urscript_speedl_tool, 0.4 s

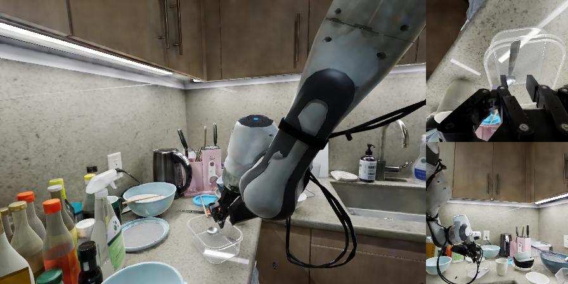R 28 331 569, -17 89 42, -92 0 -39, 33. Camera 585, -1 16 99, 100 4 0

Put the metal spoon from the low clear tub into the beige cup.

speedl(in_tool([0.032, 0.003, 0.074, -0.03, -0.02, -0.06]), a=5)
rq_move(162)
